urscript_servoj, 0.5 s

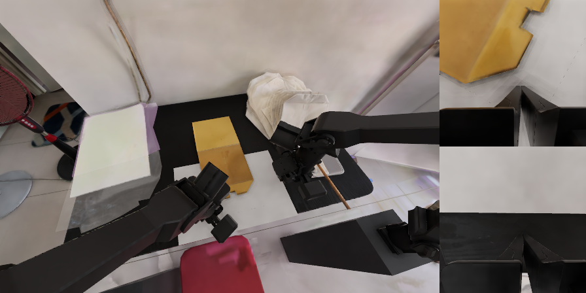R joints 44 108 73 -58 1 -46, 236 -171 33, -2 -5 -100, 100 0 -2, 0. L joints -53 98 52 -24 3 7, 205 105 15, 17 -31 -94, -87 -49 0, 0. Camera 84 117 530, 54 -13 -83, -23 -97 1
servoj([0.7611, 1.8839, 1.2660, -1.0087, 0.0210, -0.8060]) # right
rq_move(255) # right
servoj([-0.9193, 1.7051, 0.8994, -0.4105, 0.0551, 0.1270]) # left
rq_move(255) # left

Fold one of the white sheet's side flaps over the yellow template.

servoj([0.7773, 1.9120, 1.2842, -1.0026, 0.0218, -0.7940]) # right
